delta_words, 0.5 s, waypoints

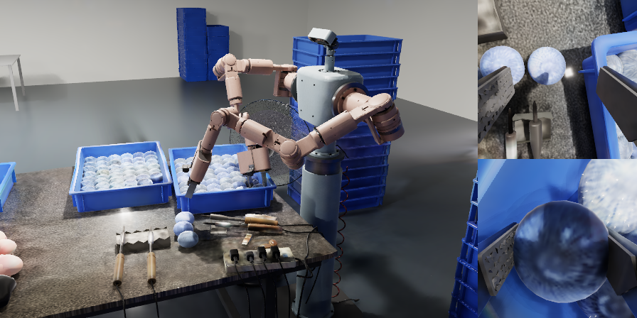R 88 798 1778, 17 90 -40, -82 35 45, 60. L -191 700 1579, -36 92 16, -2 -18 98, 73. Camera 864, 0 34 94, 100 0 0

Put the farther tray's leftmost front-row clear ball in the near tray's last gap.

R right 1 down 11 tipaway 0 close 4 L right 1 down 3 tipaway 0 open 1
